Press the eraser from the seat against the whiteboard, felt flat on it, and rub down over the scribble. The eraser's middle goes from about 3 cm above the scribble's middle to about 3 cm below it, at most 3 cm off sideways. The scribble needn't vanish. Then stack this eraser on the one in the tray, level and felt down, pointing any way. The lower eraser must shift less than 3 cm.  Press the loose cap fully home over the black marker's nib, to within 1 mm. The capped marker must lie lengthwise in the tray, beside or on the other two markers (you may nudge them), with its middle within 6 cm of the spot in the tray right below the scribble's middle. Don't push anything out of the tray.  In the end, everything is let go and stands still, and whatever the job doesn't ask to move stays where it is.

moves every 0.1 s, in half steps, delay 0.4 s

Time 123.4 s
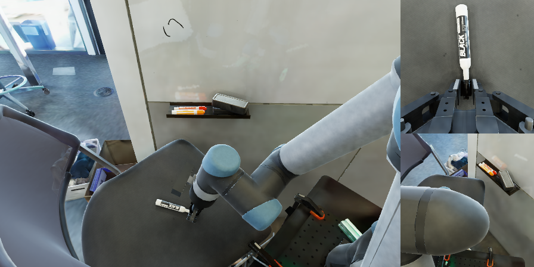C543 R494666339476597511535498594017

hold
hold
hold
hold
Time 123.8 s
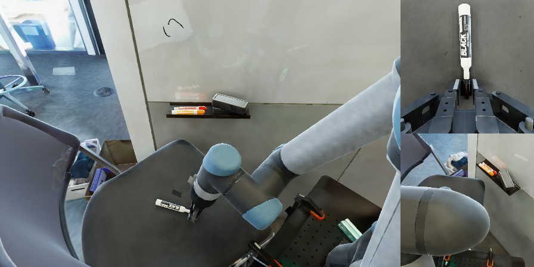C543 R494666339476597510531498595017

hold
hold
hold
R501496502
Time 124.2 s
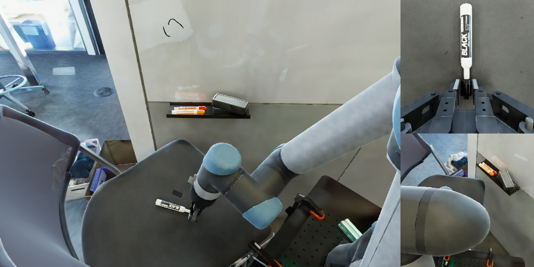C543 R494666339476597509529498596017

R501494502
R501494502
R501492502
R501494502
R500494500
R500496500
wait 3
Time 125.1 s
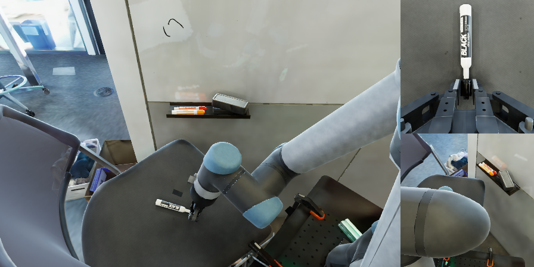C543 R494665339476597509529498596017

hold
hold
hold
R500502500501500502490
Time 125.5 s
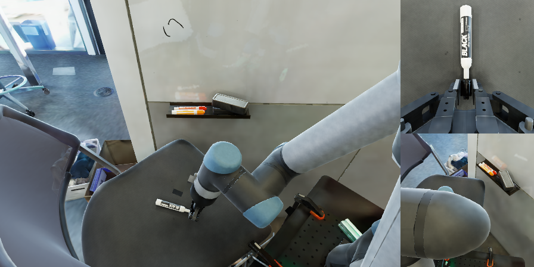C543 R494665339476597509529498596017

R500504500501500504490
R501506502502500506490
R501508502502500509490
R501510502503500510490
R501510502503500510490
R500510500503500510490
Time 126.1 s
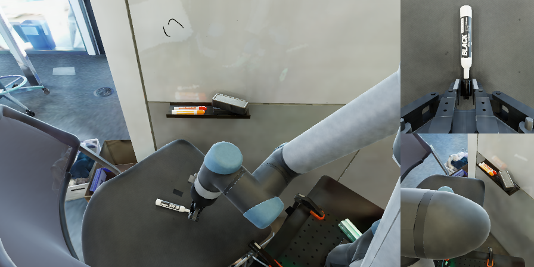C543 R494665339475596510529498596017

R500508500502500509490
R500508500501500507490
R500508500
R500506500
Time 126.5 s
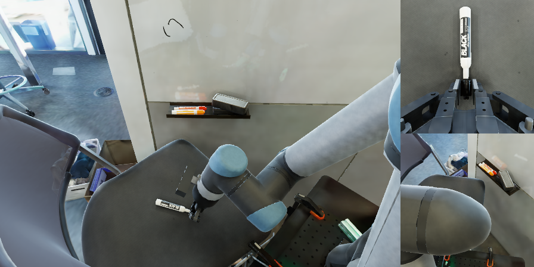C543 R494665339471595511529498596017

R500506500
R502504499
hold
hold
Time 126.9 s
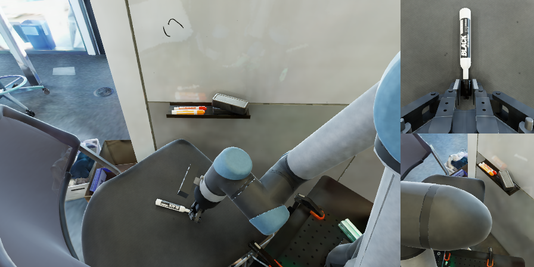C543 R494666340468594512529498596017

hold
hold
hold
R503504497
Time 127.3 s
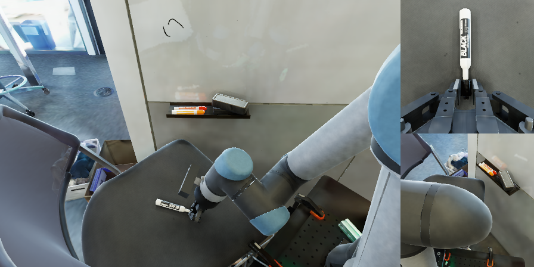C543 R494666340467594512529498596017

R503504497
R503504497
R500504497
R500504497
R499504498
R497504500
R496504498
R494504499
R494504499
R494504499
R493504501
R493504501
R493504501
R494504499
R496504498
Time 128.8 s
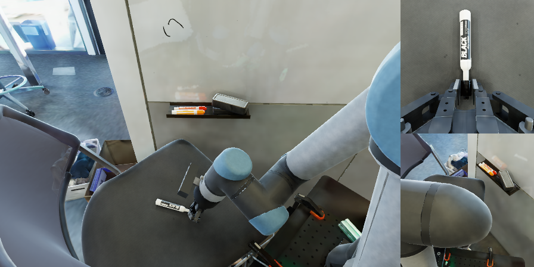C543 R493666340467594512529498596017

R496504498
R497504497
R499504498
R499504498
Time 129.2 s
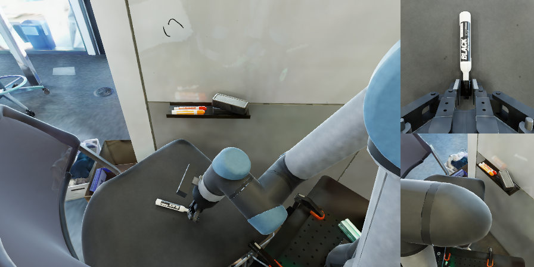C543 R493666340467594512529498596017

R500504497
R500504497
R499500498
R497496497496500495490
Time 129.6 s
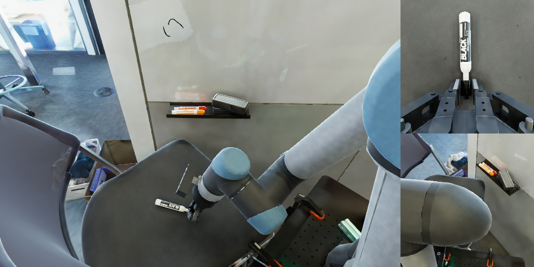C543 R492666340467594512529498596017

R496492498495498494490
R494488499494498492490
R493482501494498490490
R491476502494498487490
R490464503495498481490
R485456504494498477490
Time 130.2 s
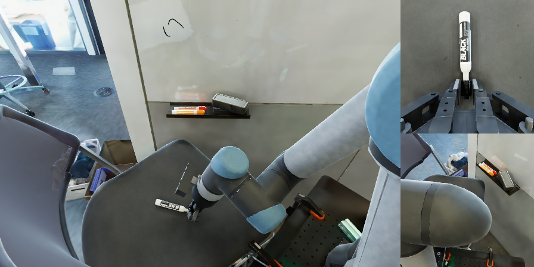C543 R492666340468594511529499596017

R480442507490500466490
R472432507488502458490
R468430506486506452490
R463428502485510448490
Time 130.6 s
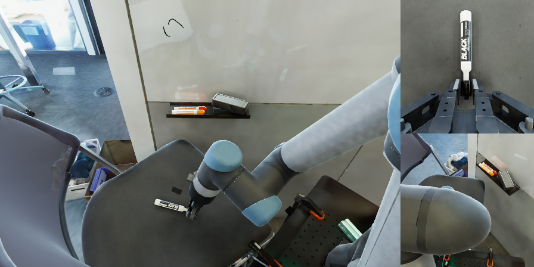C543 R492664340473596508529500596017

R459432498484516446490
R455436496482520444490
R453442497481524446490
R451446497480524444490
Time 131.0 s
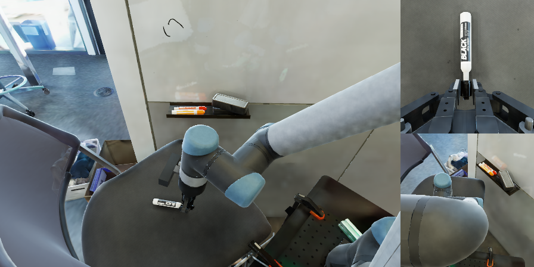C543 R489658341489599502529501596017

R449450501478526445490
R447452502476526447490
R450458505477524451490
R454464507478522455490
